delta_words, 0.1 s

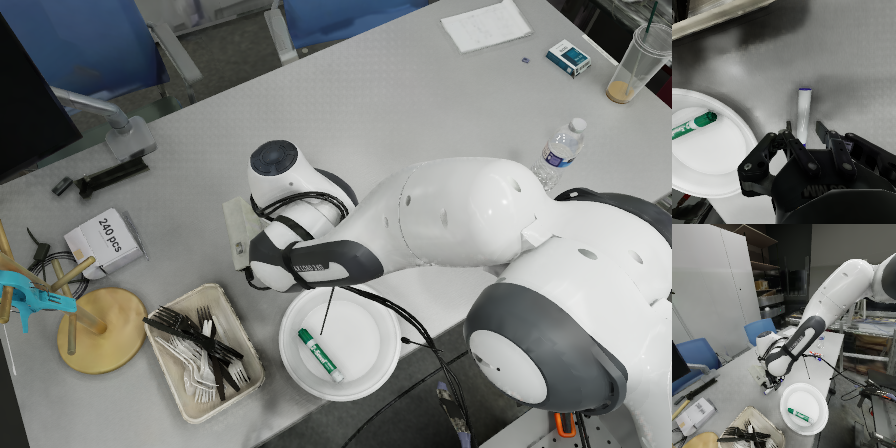R -88 918 408, 0 100 0, -28 0 96, 48. Camera 934, 0 89 47, 100 0 0

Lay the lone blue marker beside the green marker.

R right 1 up 1 near 2 tipaway 0 close 4
